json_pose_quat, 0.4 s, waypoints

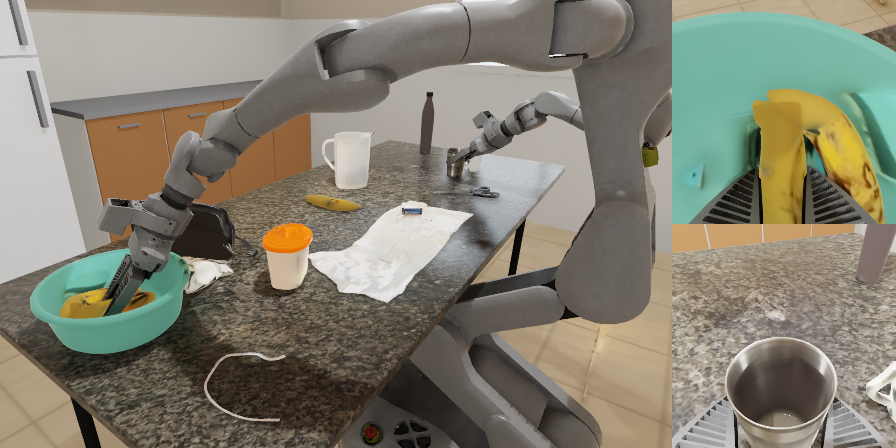R 457 -601 68, 74 -28 -62, -35 -94 0, 68. L 645 633 27, 31 50 -81, 90 -44 7, 33. Camera -111 962 505, 53 -75 -40, -81 -58 0
{"right": {"position": [0.457, -0.601, 0.068], "rotation": [0.078, 0.886, -0.160, 0.429], "gripper": 0.068}, "left": {"position": [0.645, 0.633, 0.027], "rotation": [0.133, -0.801, -0.514, -0.277], "gripper": 0.033}}

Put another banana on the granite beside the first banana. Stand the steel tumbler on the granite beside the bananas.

{"right": {"position": [0.497, -0.502, 0.111], "rotation": [0.057, 0.891, -0.113, 0.437], "gripper": 0.061}, "left": {"position": [0.632, 0.599, 0.142], "rotation": [0.136, -0.805, -0.486, -0.312], "gripper": 0.029}}
